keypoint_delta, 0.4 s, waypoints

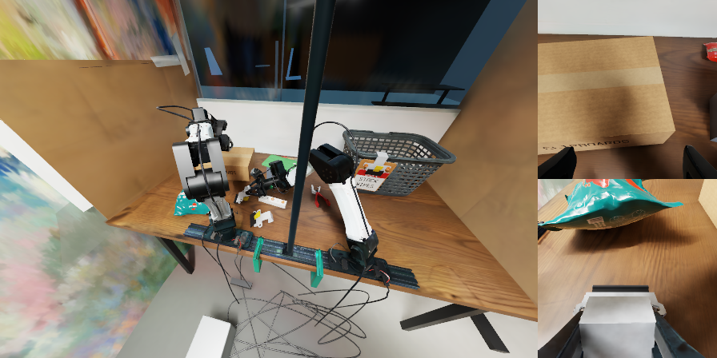R -103 538 573, -94 35 2, 5 6 100, 41. L -217 344 691, 17 58 80, 98 0 -21, 69. Camera 621, 0 63 78, 100 0 0

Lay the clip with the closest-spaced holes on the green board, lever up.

R515460488501501556501499474 L499500499507499499498501502
